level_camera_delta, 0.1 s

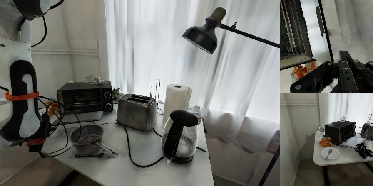R -474 424 529, 8 50 86, -8 86 -50, 0. Camera 460, 1 34 94, 100 -4 0

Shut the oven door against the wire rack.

R496460515499499497500
